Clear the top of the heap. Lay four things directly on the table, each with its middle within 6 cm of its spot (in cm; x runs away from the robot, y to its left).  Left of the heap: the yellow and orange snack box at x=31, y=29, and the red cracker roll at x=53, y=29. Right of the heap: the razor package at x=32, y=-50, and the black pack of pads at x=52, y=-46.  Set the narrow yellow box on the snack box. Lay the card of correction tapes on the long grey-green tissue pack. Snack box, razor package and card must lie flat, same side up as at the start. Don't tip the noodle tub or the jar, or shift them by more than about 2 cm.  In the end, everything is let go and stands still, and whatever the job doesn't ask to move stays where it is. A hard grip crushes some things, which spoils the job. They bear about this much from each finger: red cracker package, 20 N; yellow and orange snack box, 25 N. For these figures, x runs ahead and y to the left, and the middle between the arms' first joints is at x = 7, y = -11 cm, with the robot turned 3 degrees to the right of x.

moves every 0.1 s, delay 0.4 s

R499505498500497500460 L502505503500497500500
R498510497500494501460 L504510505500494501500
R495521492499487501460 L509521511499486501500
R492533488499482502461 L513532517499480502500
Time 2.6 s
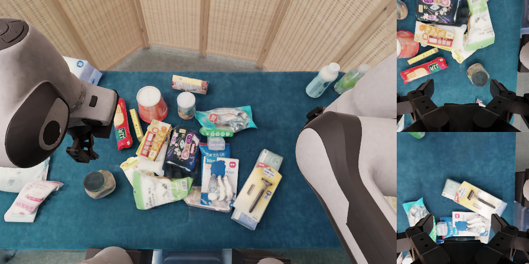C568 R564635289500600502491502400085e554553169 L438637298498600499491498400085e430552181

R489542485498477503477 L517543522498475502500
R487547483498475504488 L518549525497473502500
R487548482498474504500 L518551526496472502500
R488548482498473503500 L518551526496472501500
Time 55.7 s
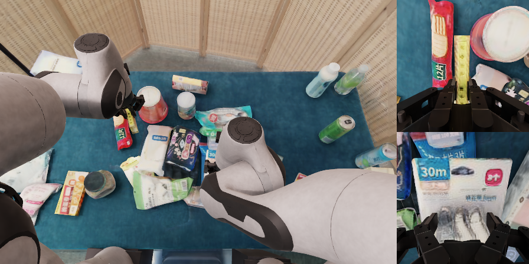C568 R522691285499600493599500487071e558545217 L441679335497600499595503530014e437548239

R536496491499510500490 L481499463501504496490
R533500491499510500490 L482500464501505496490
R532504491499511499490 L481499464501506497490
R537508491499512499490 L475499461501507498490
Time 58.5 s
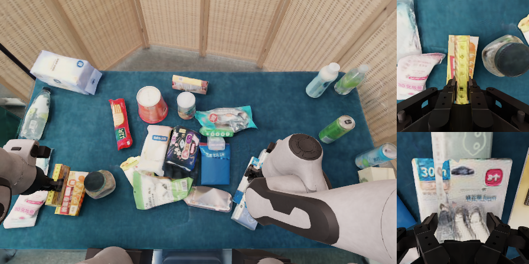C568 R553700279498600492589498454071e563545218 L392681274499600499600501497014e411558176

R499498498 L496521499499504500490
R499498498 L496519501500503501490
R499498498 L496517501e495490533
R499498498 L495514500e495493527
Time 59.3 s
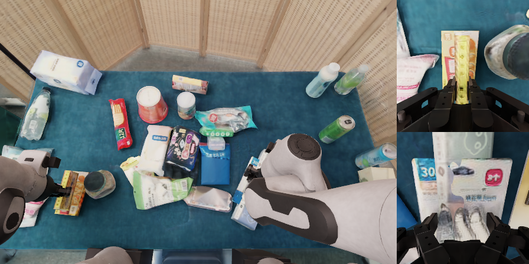C568 R553700279498600492588498453071e563545218 L392693272500600500600500492014e410552189

R499498498 L493508501
R500498499 L493506501e500495519
L493504502
L494503502
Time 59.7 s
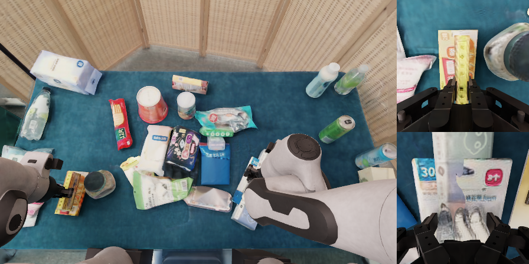C568 R553700279498600492588498453071e563545218 L393696272501600501600499491014e408551193

L495502502
L495502501
L496502500
L498502500
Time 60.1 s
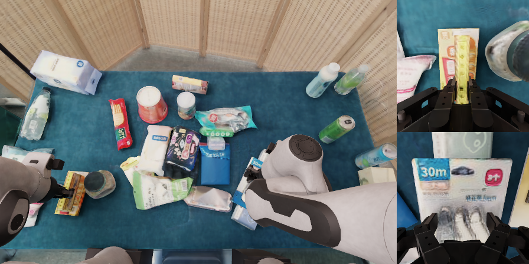C568 R552700279497600492588499452071e564545217 L393697272501600500600499491014e408550196

hold
hold
hold
hold
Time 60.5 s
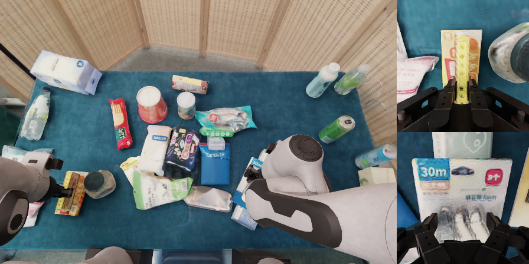C568 R552700278497600492588499452071e564545216 L391697273500600500600500491014e408550197

hold
hold
R501500501500499500514 L501499500500500499527
R501500501500499500514 L501499500500500499527
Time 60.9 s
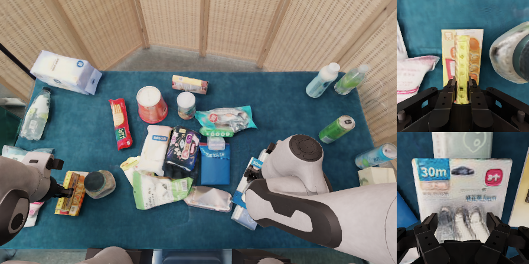C568 R552700278497600492588499452071e564545216 L391698273499600500600501491014e408550199

R501500501500499500514 L501499500500500499527
R501500501500499500508 L501499500500500499516
hold
hold
hold
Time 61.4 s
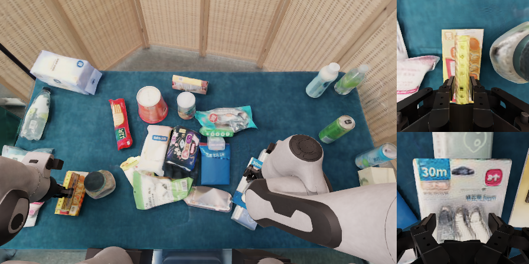C568 R552700278497600492588499453081e564545216 L391698273499600500600501491030e408550199

hold
hold
hold
hold
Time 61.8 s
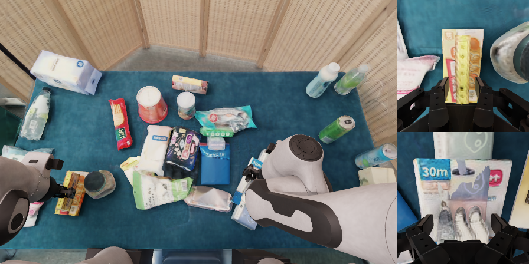C568 R553700279497600492589499453085e564545216 L391698273499600500600501491040e408550199

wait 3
R499490500 L501491501
R499481500 L500483500
R495469502500509501500 L502463504501499500500
R491460505501519503500 L503446509502497500500
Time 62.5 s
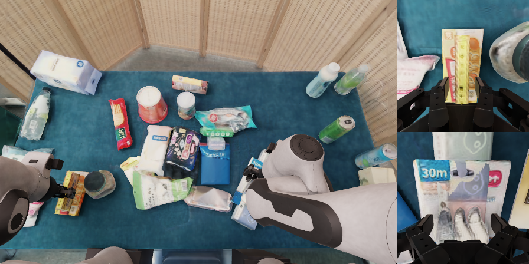C568 R553700279497600492588499453085e564545216 L391698273499600500600500491040e408550198

R483464509501523504500 L509450522503495500500
R478472512501523504500 L513461533504494500500
R474481513500522504500 L517477540503494501500
R469491514499521504500 L519492542500493503500
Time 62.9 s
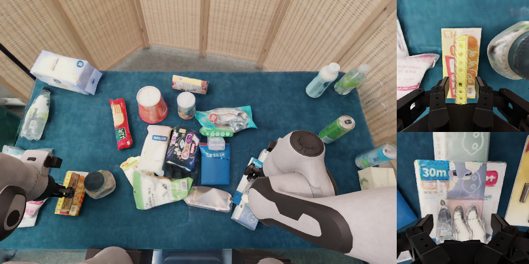C568 R553696279498599490588497452085e566545212 L392693272500600497600500491040e407552191

R465498516498521504500 L519501544497493504500
R462501518498521503500 L517506547496493505500
R471505514498516501500 L507509535496494506500
R472508517498516500500 L503511536496494507500
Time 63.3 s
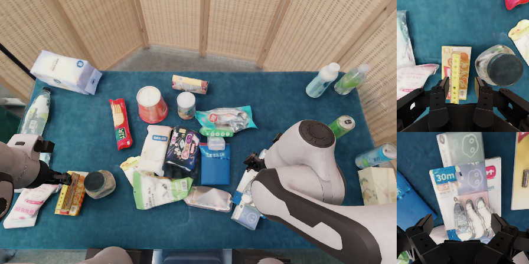C568 R549687283492599493576501435085e571546203 L396681281504600503600496495040e406557180

R472510519497518500500 L503512538497493507500
R468511522497520501500 L506510544498493506500
R475511519498515500500 L502510535499494506500
R474512520498516499500 L503511537498494507500
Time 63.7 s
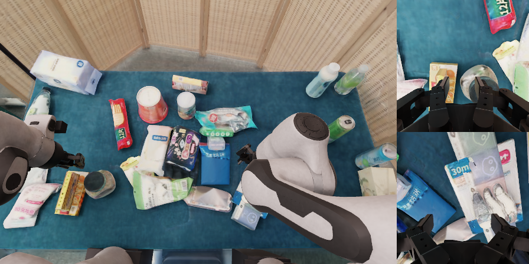C568 R540685286486599494564504424085e570545205 L404679293506600502600494499040e402554192

R473512521498517499500 L504511539499493507500
R468512523498520500500 L507511545499492506500
R474512519499516499500 L502511536499494507500
R473513519499516499500 L502511539499495508500
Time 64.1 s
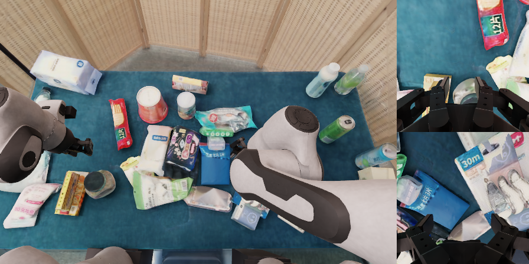C568 R533684291482598494553504415085e566545210 L409679303506600501600494503040e405550205

R472513520498518500500 L502511541499495509500
R468512522498520501500 L505511547500494508500
R475512519499516500500 L499511538500496509500
R474513520499516499500 L498512540500497510500
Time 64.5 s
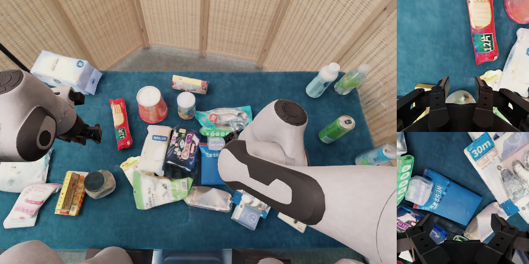C568 R526684295480598496540504408085e562545215 L414679313507600500599493509040e410548217

R472514520498518499500 L498514542500496510500
R468513522498520500500 L501514547500495510500
R474513518499516500500 L496514537499497511500
R475518518499517500500 L498525534498497511500
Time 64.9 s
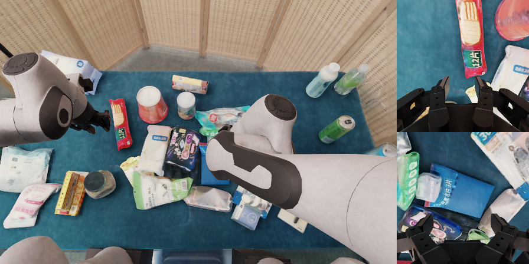C568 R520684300477597497526504404085e557545219 L420679323509600500599492515040e420547229

R478521516499518500500 L499533531497496510500
R479523515499519500500 L498538529497495509500
R482522513499515499500 L493536523497496509500
R485523510499514499500 L490538516497496508500
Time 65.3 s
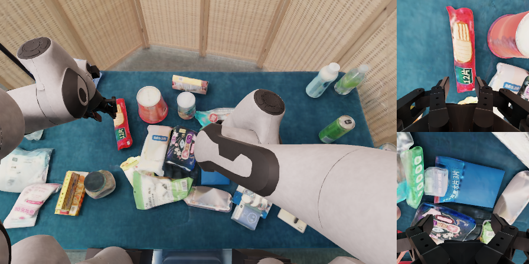C568 R513684305475597499512502401085e552546222 L423679334508600502598492519040e434548239

R489523508499513499500 L488537510497497507500
R491523507499512499500 L488535507498497506500
R493523505499511498500 L488533505498498505500
R493521505499510498500 L489530505499498505500
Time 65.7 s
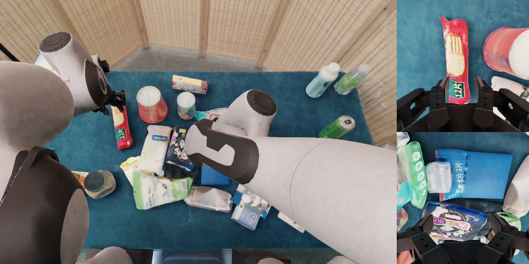C568 R508686308473596502499502400085e548547226 L427684342505600502597494524040e446552248

R493520504500509498500 L489528504499499506500
R493519504500508499500 L488528504499499506500
R494519503500508499500 L488529503499499506500
R495520503500508499500 L488530503499499506500
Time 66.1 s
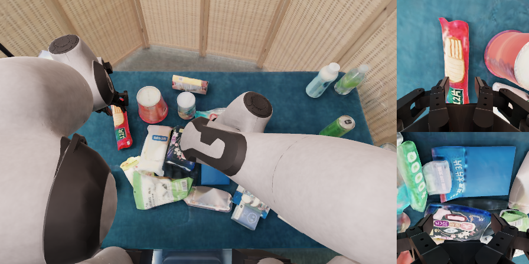C568 R507689309473596503491500400085e544548228 L427689344505600501596495526040e450556253

R496519503500506498500 L487528502499499506500
R497517503500505498500 L487526502500499506500
R497515503500504498500 L487523502500499506500
R497514503501504498500 L488521502500500506500
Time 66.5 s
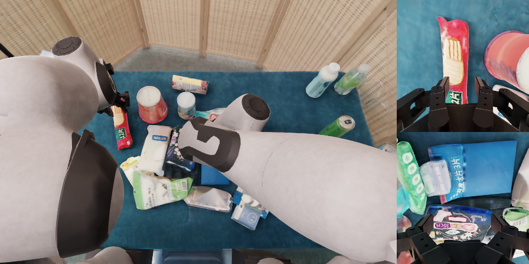C568 R506691309472596504486500401085e542549230 L428691344505600500596495527040e451557255

R497513503501503498500 L488520501499500505500
R497513502501503498500 L488520501499500505500
R498513501 L489519500499500505500
R499510501 L491515500499500504500
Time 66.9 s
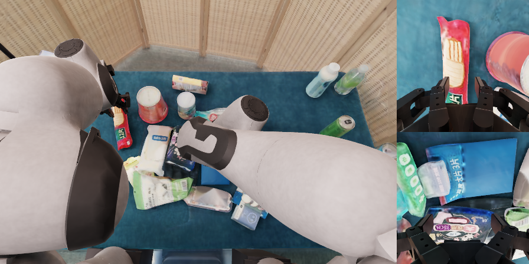C568 R506692309472596504484499401085e541550231 L427693345504600500596496528040e452558256

R499506502 L495510501
R500501502 L499503501
R500497501 L501498502
R500496500 L502495501
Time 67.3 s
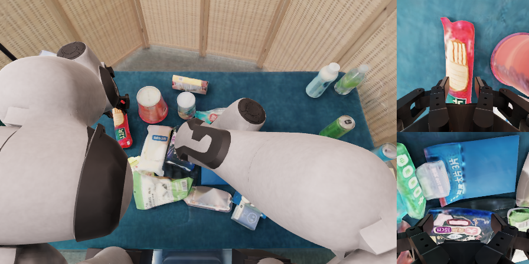C568 R505695310473596505482500402085e539551232 L425696345502600500596498528040e453560258

R500496499 L502495499
R501496498 L501496498
R501496498 L501497497
R501496498 L501497497
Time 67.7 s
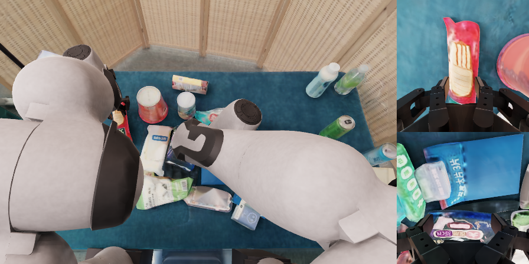C568 R505697310475597505481500402085e537552234 L424699345499600499596501528040e455562261

R501496498 L501497497
R501496498 L502497497
R500497498 L502497497
R500497498 L502498496
R500498497 L501499496
R500499496 L500500496
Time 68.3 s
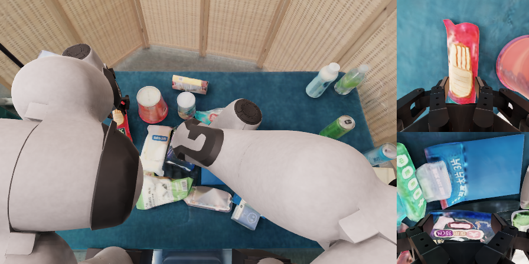C568 R505696311475597505481501402085e537552233 L424699346499600500596501528040e455562260

R501500496 L500500497
R501500496
R500500498
hold
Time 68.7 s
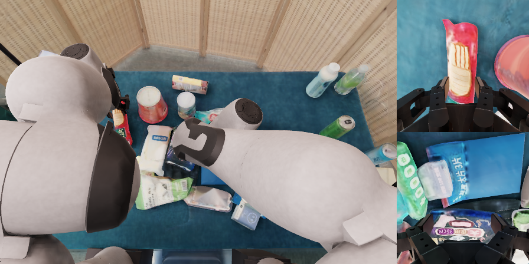C568 R505696311474596506481501402085e538551233 L425698345500600500596500528040e454561260

hold
hold
L500503501500500501534
L500506501500500501534
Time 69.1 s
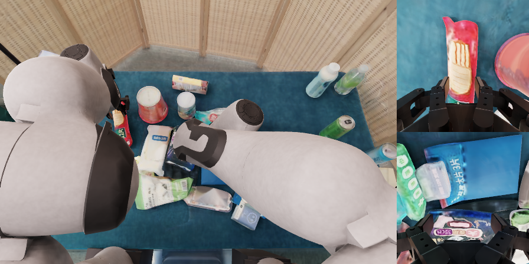C568 R505696310474596506481501402085e538551233 L425698345500600500596500528040e454561259

L500509501500500501533
L500512501500499501520
L500515501500499501507
L500517502
